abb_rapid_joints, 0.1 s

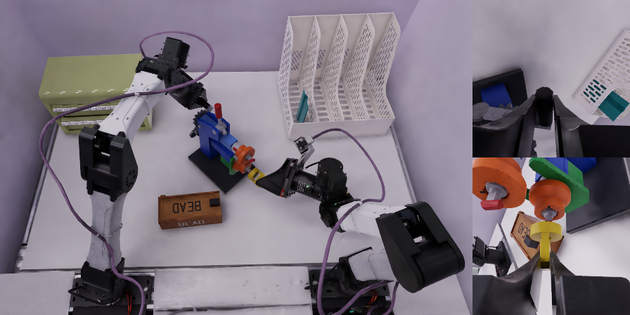R joints 19 77 15 47 -38 42, 252 -87 115, 52 83 -21, 44 -47 -77, 9. L joints -20 128 123 -53 3 -66, 502 79 154, 47 -24 -85, 58 -64 50, 19. Camera -165 16 952, 51 -4 -86, -4 -100 2
T_ROB_R: MoveAbsJ [18.6,76.6,15.0,46.6,-38.0,42.2], vmax, fine, tool0;
T_ROB_R: g_MoveTo 8.7;
T_ROB_L: MoveAbsJ [-19.8,127.7,123.0,-53.2,3.5,-66.3], vmax, fine, tool0;
T_ROB_L: g_MoveTo 18.6;

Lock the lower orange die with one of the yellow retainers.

T_ROB_R: MoveAbsJ [18.9,77.4,15.5,46.2,-37.5,42.3], vmax, fine, tool0;
T_ROB_R: g_MoveTo 0.0;
T_ROB_L: g_MoveTo 0.0;
